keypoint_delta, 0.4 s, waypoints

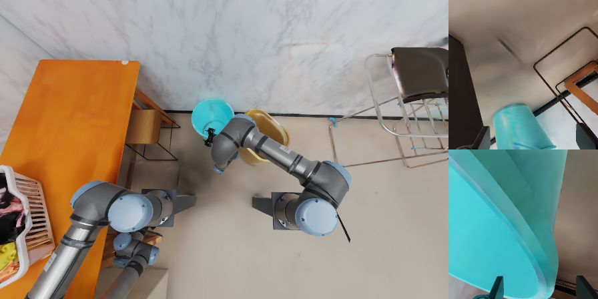R -149 1193 451, -60 66 45, -26 38 -89, 74. L -480 1142 -107, 15 65 74, -79 -37 49, 88. Camera 1514, 0 96 27, 100 0 0

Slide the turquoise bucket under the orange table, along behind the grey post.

R497505504502498503500502495 L500500500503502498496499502
